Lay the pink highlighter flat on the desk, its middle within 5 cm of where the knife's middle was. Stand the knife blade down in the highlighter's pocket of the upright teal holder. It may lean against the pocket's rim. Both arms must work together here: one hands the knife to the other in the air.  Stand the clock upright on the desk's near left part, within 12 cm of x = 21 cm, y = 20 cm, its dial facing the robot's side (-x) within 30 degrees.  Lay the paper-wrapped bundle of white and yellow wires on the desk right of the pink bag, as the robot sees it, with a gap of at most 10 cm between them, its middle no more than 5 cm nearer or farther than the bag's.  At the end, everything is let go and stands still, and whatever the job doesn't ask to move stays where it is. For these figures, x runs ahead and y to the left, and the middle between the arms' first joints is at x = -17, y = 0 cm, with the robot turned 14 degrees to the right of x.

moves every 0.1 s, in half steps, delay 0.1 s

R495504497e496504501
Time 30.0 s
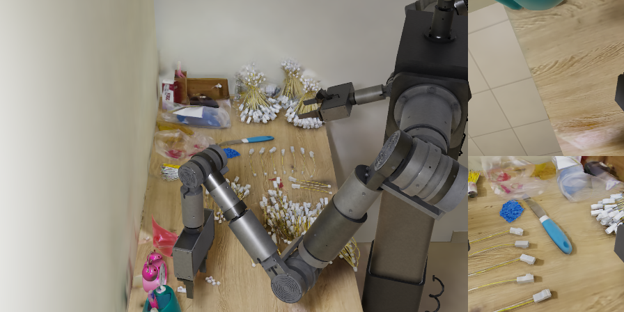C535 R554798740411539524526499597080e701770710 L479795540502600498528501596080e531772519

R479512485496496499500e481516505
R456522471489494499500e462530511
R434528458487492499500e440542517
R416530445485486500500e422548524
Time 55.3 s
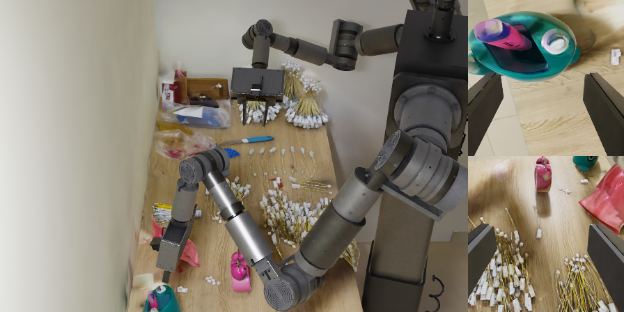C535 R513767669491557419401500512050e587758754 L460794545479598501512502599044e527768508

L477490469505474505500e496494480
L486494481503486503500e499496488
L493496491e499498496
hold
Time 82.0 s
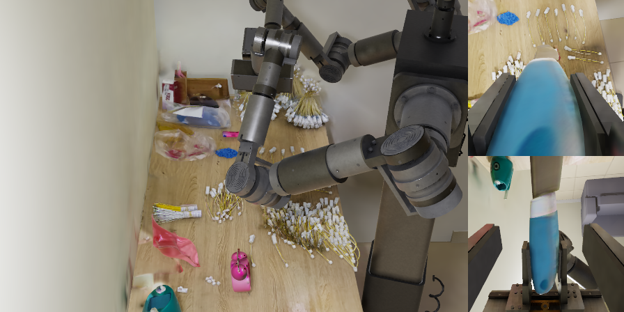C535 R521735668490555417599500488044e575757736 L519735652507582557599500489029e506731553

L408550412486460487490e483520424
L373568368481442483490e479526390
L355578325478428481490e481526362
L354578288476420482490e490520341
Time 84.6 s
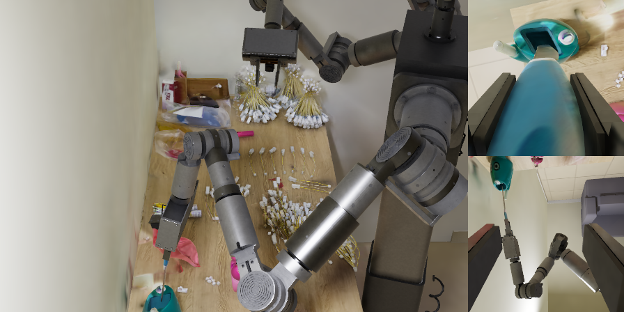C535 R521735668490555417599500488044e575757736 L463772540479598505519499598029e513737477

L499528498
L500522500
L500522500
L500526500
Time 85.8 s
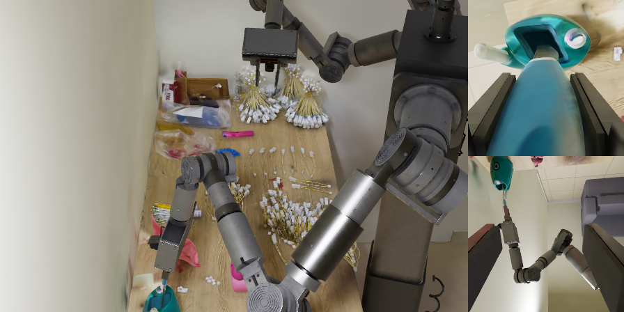C535 R521735668490555417599500488044e575757736 L462787540479598505519499598029e518743475

L499510496
L500508500
L500504500500500500527
L500500500500500500527
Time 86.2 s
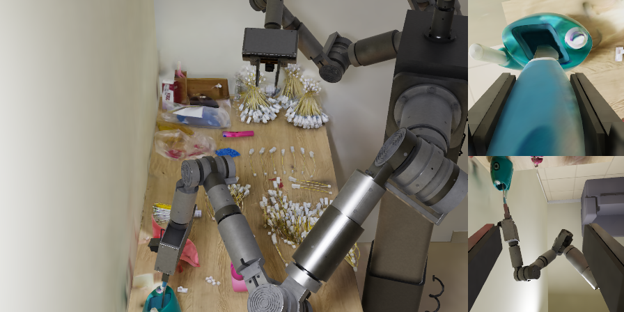C535 R521735668490555417599500488044e575757736 L462789540479598505519499598043e518743475

L500500500500500500512
hold
hold
hold
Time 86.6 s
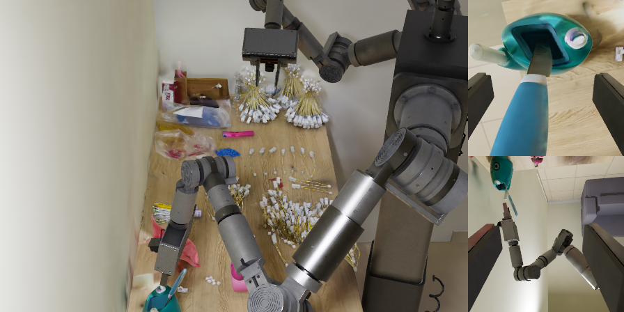C535 R521735668490555417599500488044e575757736 L462789540479598505519499598055e518743475

L500486500
L498470501
L492446502
L490426503
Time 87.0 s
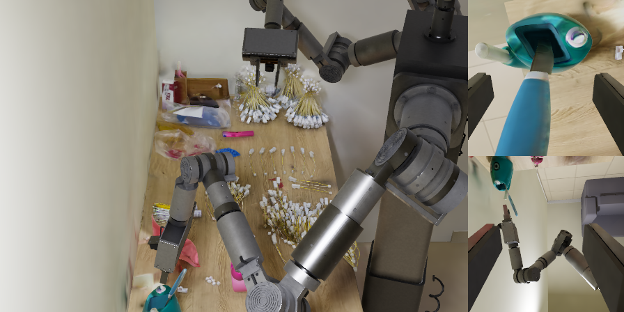C535 R521735668490555417599500488044e575757736 L462785540480598504520500598055e516741475

L487418504
L487418506
L491452505
L495484504
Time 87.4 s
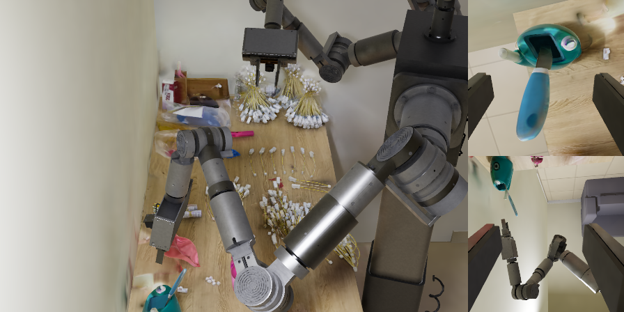C535 R521735668490555417599500488044e575757736 L460770540479598504520500598055e511734477

hold
hold
hold
hold
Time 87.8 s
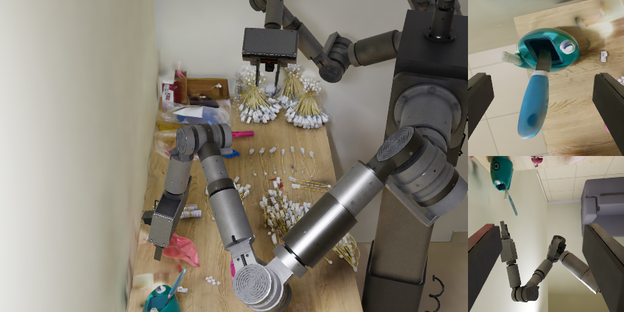C535 R521735668490555417599500488044e575757736 L460768540479598504519500598055e511733478

hold
hold
hold
hold
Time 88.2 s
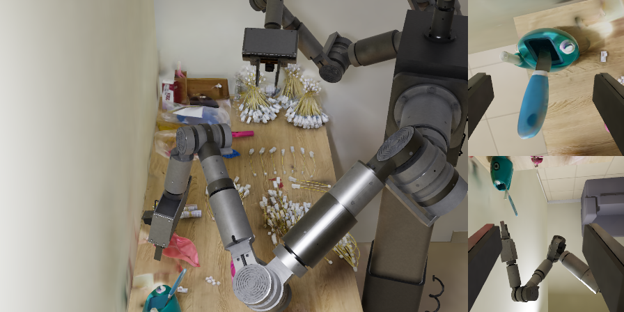C535 R521735668490555417599500488044e575757736 L460768540479598504519500598055e511733478

hold
hold
hold
hold
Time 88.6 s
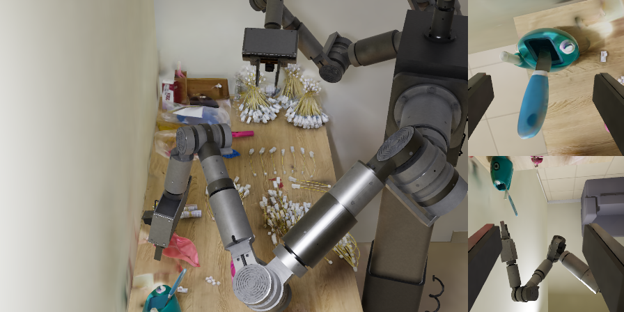C535 R521735668490555417599500488044e575757736 L460768540479598504519500598055e511733478

done
